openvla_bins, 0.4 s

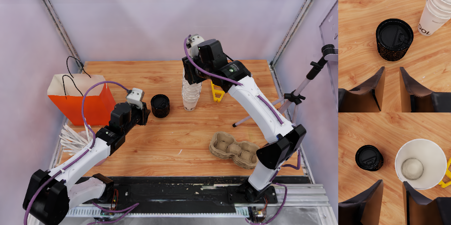R 81 -149 828, -42 -29 86, 85 -44 27, 27. L -100 -11 911, 41 -55 73, 91 26 -31, 20. Camera 945, -2 -52 -85

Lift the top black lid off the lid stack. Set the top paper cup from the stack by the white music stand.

125 122 130 130 128 125 79 133 125 145 135 122 131 61
